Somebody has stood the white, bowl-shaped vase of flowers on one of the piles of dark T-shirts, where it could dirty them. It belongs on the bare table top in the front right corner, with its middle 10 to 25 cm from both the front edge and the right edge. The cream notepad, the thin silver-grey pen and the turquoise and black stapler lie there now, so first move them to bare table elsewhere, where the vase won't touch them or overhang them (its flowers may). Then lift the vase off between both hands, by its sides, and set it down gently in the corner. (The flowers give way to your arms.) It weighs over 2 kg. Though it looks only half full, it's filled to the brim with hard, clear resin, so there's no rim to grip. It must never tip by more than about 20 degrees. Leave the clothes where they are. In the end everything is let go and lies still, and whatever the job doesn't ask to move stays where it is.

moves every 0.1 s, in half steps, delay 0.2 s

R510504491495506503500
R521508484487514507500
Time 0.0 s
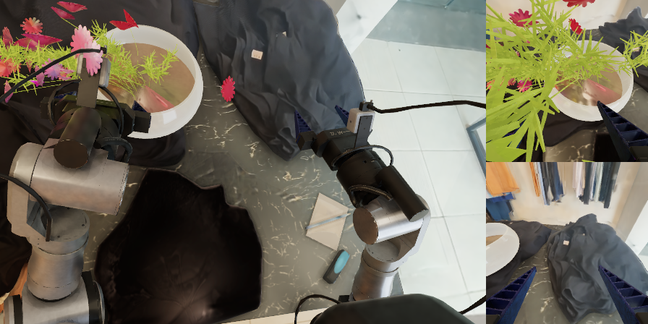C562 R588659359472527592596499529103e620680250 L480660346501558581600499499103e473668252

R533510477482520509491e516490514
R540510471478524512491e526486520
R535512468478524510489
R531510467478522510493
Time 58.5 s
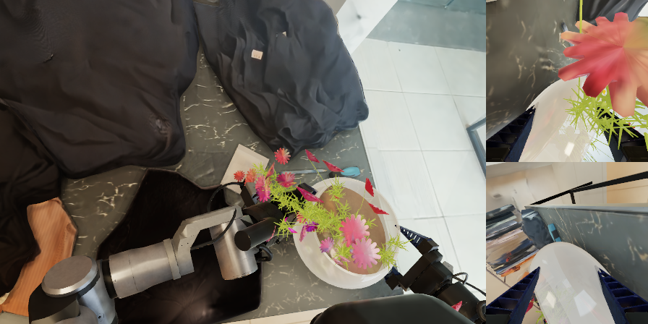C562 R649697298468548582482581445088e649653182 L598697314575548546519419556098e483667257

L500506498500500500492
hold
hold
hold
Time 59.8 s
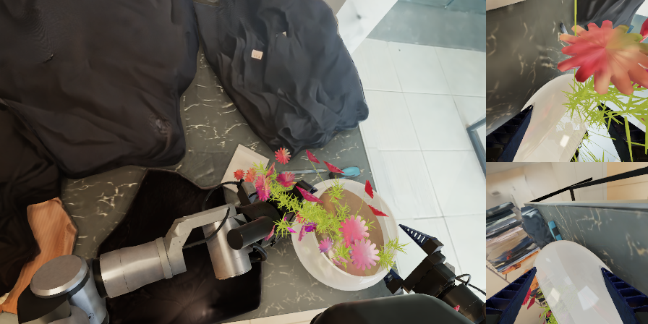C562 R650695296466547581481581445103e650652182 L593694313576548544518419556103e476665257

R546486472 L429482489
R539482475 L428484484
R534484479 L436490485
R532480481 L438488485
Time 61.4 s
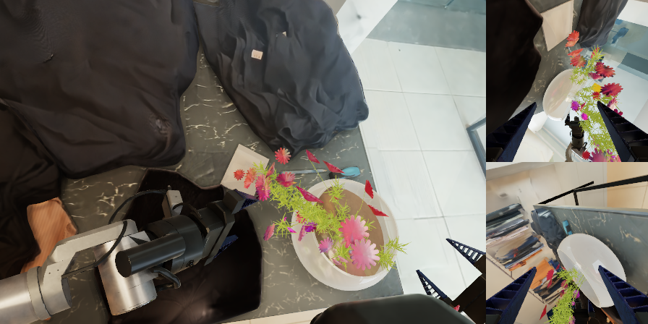C562 R662674285466548581481581445103e652641177 L552678299576548544518419556103e439643238

R517494494e500502500 L475502500
R517496494e500504502 L477504500
R517496494 L477504500
R519496493 L479504499
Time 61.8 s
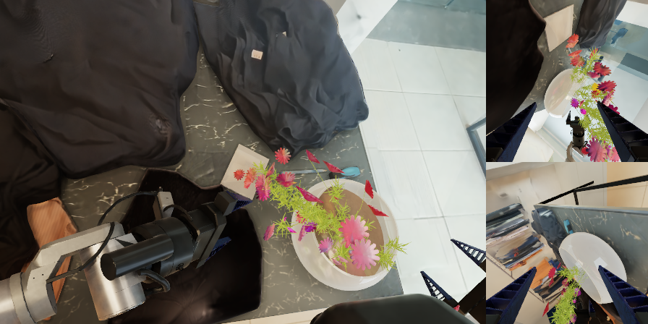C562 R663672284466548581481581444103e652640176 L548677297576548545518419556103e436639235

R517496494 L480504501
R517498494 L482504501
R515500496 L486506503
R515502496 L491508504
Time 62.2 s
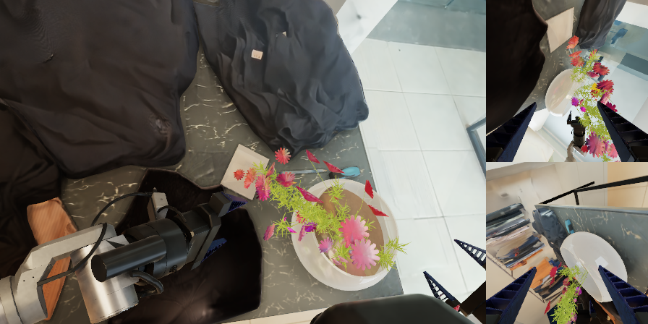C562 R663671284466548581481581445103e652640176 L546676296576548545518419556103e435637233

R515504496 L491508504
R515504496 L491508504
R515504496 L491508504
R512504497 L493506504
R506502499 L495504503
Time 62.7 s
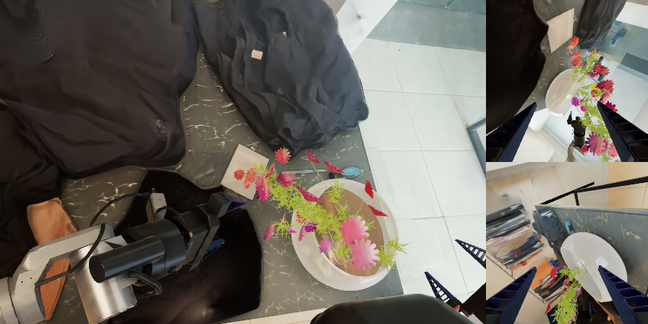C562 R664671284467548581481581444103e652640176 L546676296575548545518419556103e434636233

L497502503
hold
hold
hold
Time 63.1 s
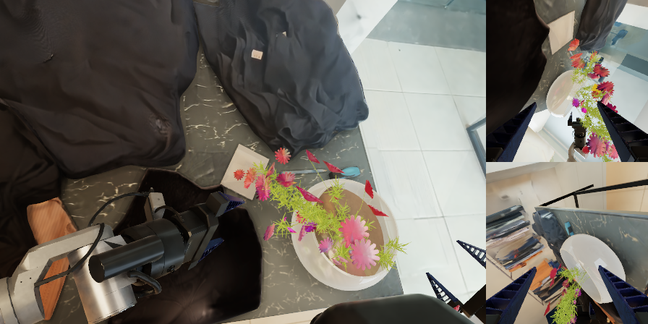C562 R665671283468549581482581444103e652640176 L545677297575549545518419556103e434636233

hold
hold
hold
hold
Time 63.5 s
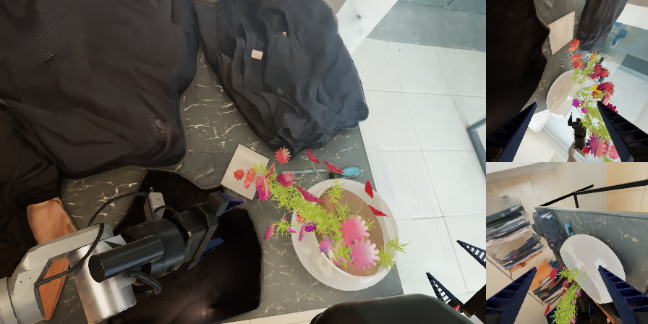C562 R665671283468549581482581444103e652640176 L545677297575549545519419556103e434636233

hold
hold
hold
hold
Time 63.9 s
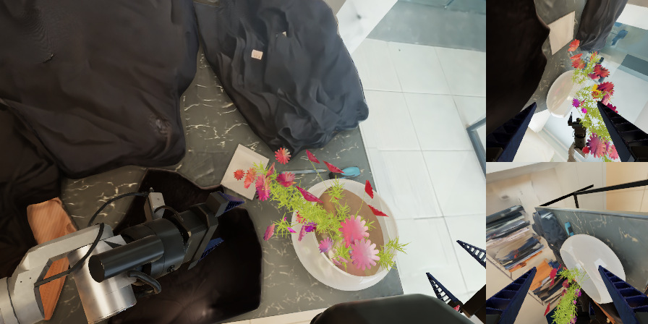C562 R665671283468549581482581444103e652640176 L545677297575549545519419556103e434636233

hold
hold
hold
hold
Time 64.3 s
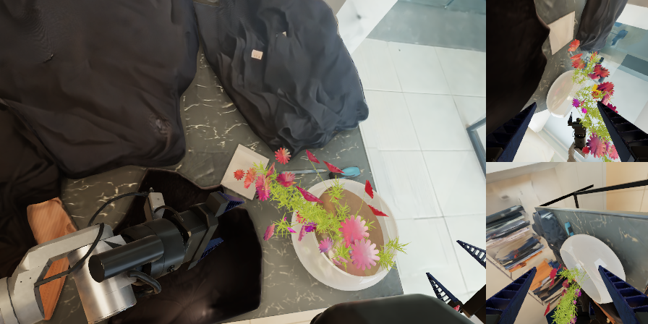C562 R665671283468549581482581444103e652640176 L545677297575549545519419556103e434636233

done
